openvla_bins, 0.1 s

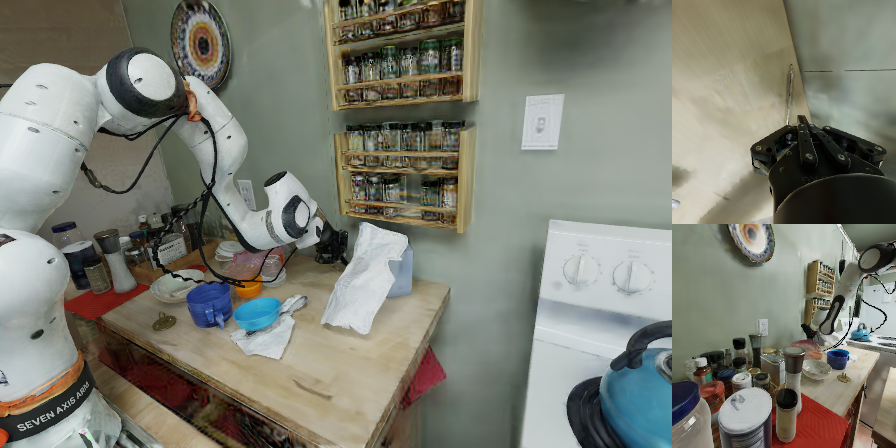R 22 113 1032, 50 66 56, 66 -71 25, 0. Camera 512, -9 -93 -35

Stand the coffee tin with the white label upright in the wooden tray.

133 132 131 128 128 128 0
